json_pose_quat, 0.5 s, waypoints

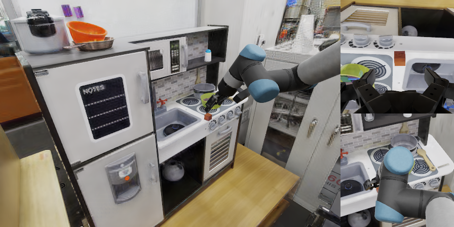R 670 -182 74, 50 1 -86, -3 100 0, 85. Camera 225 445 464, 67 -57 -48, -67 -75 -5
{"arm": {"position": [0.670, -0.182, 0.074], "rotation": [0.260, -0.015, 0.965, 0.002], "gripper": 0.085}}

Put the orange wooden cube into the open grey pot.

{"arm": {"position": [0.665, -0.183, 0.058], "rotation": [0.257, -0.024, 0.966, 0.007], "gripper": 0.052}}
